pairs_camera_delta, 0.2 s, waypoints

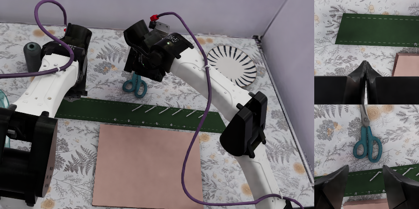R -46 -102 956, -14 -12 98, 94 29 17, 60. L -236 -23 862, -23 14 96, 97 8 22, 0. Camera 858, 22 -53 -82

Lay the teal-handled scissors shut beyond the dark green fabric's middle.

done
